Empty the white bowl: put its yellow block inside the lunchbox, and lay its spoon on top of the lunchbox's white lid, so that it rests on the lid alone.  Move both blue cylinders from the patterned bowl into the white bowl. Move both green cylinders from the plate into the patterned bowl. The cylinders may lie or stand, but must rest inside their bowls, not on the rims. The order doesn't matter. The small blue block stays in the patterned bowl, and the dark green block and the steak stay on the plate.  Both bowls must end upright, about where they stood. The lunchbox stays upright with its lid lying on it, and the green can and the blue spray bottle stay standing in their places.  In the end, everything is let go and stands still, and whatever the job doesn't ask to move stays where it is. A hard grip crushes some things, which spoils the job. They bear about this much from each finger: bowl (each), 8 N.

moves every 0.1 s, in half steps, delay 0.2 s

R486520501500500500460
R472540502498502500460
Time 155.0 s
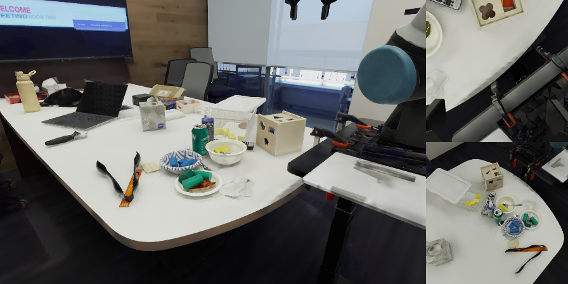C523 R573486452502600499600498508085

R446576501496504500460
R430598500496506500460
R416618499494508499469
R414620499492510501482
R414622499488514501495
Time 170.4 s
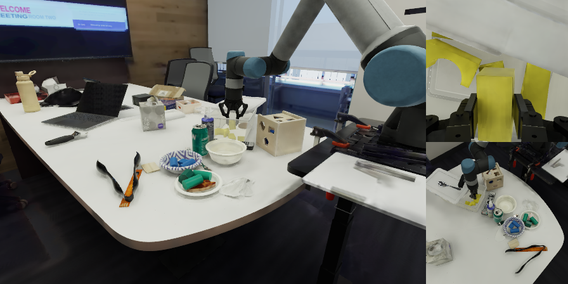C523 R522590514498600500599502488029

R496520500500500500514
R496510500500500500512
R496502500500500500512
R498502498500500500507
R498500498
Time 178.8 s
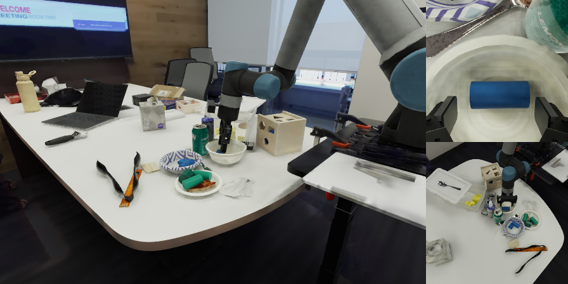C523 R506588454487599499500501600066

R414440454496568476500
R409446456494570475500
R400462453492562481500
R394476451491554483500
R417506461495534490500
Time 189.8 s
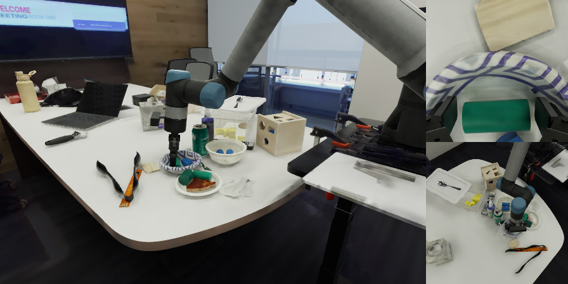C523 R464598441488599496486503599066

R504482502
R508464501
R536440483500512496475
R561432465501522494475
R583432447503540488476
R583442441503548486490
R586448433501552486500
R586448431499546488500
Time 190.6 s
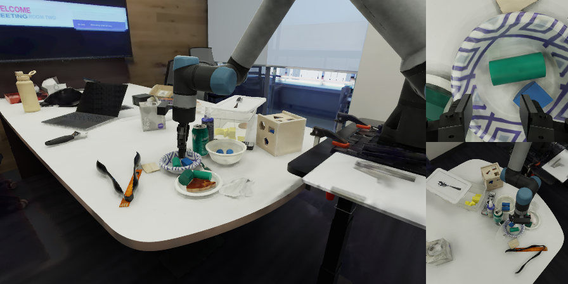C523 R477586433494600498507502600041

R573458440499532492500
R558466451501518494500
R530482473500506498500
R511488487
R498494498
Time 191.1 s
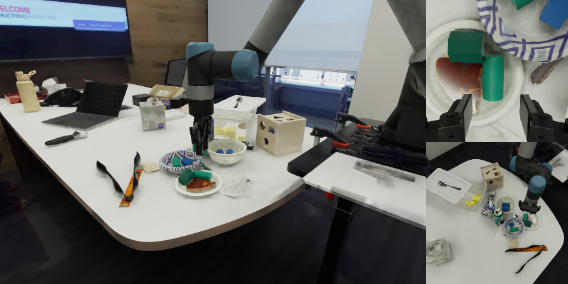C523 R493578421500600498530502595041

R498496498
R498496500
R498496500
R498496500
R498496500
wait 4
R498520500498500502493
R496542502496500504493
R494576503487498507494
R494594505483498509500
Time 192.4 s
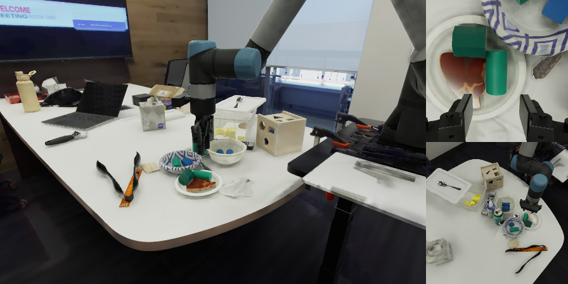C523 R492580421499600497530503595035

R498592504486498505500
R498576500492500503500
R500554498
R500544498
R502524500500502498465
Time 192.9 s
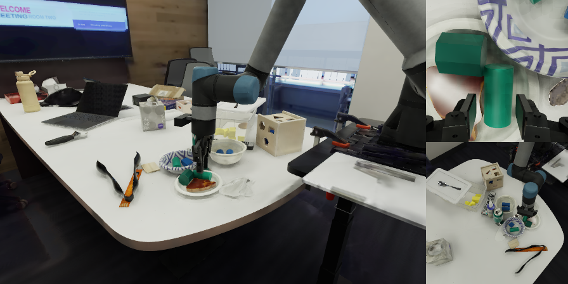C523 R491597421495599489528512595035

R502512500500502498465
R502504500500500500466
R502504500498500500473
R502504500498500500473
R504504500498500498473
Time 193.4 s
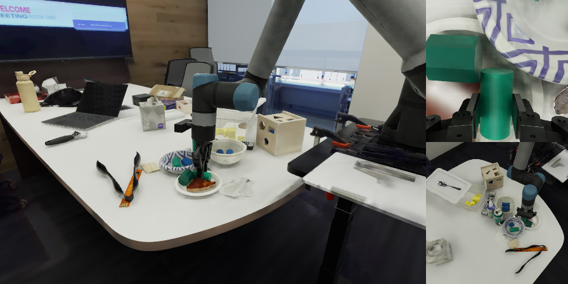C523 R491599421495599490528512595027

R504504500
R502504500
hold
hold
R504502500
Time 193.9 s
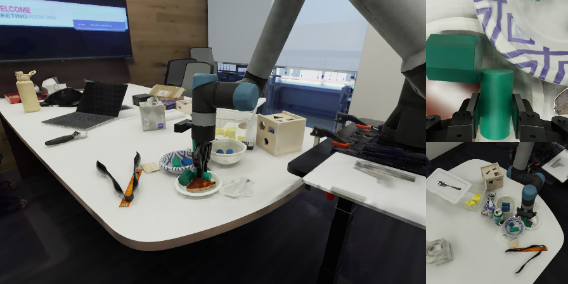C523 R491600421495599489528512595027

R504502500
R504480502
R504458504500498500490
R501428514500470500490
R496414522500444500490
R481428534500416500490
R470452542500408500490
R460482547500402498490
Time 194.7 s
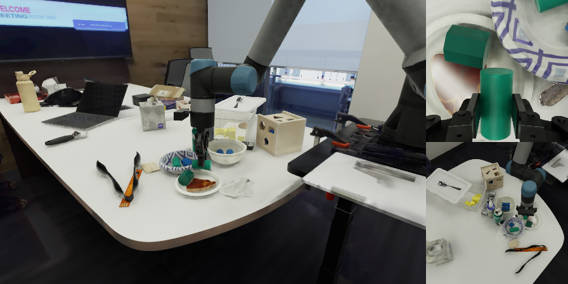C523 R490586424499599488501513599027

R460494547500402498490
R454510548500404498490
R449518550500406498490
R460536539502428498490
R474550526502448498490
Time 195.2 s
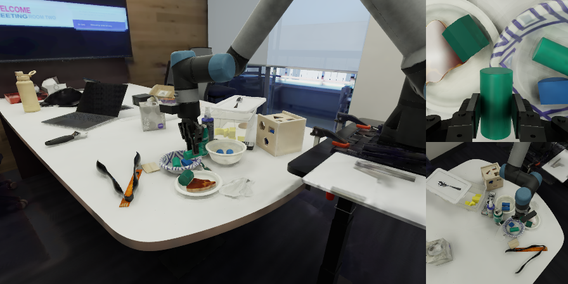C523 R481586435509599491432513572027

R491552507500476500490
R496544502500488500490
R502524498500498500514
R502514498500500500514
R500504498500500500514
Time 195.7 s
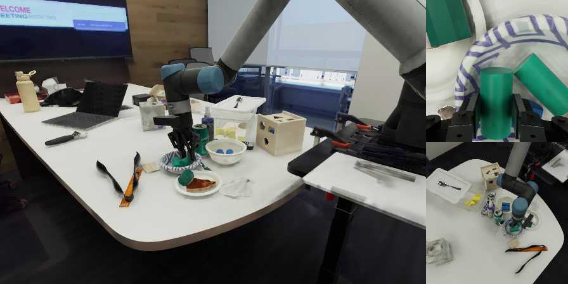C523 R478595438512599494417513555027

R500502500500500500509
hold
hold
hold
R496484500
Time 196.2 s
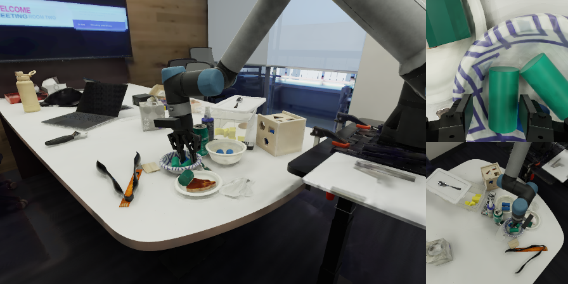C523 R478596438512599493417513555041

R494468501
R492432503503500506500
R492408503505500510500
R490388503509500517540
R490384505510500519540
